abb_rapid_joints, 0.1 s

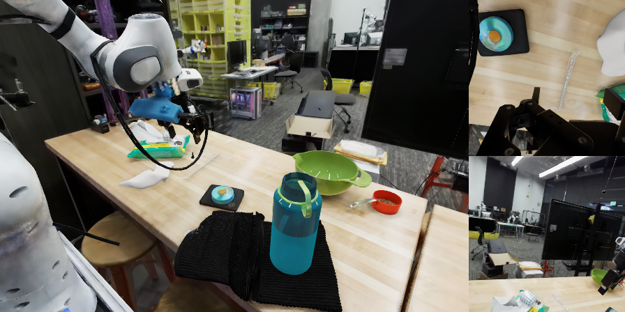R joints -4 -20 15 -156 15 154 -14, 453 79 175, 28 9 -95, -20 98 3, 86. Camera -24 -457 478, 71 53 -46, 59 -81 -2
MoveAbsJ [-4.4,-19.6,15.0,-156.1,15.3,154.0,-14.2], vmax, fine, tool0;
g_MoveTo 86.0;

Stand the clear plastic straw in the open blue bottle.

MoveAbsJ [-10.9,-1.3,25.5,-146.7,-3.5,156.6,10.3], vmax, fine, tool0;
g_MoveTo 85.7;
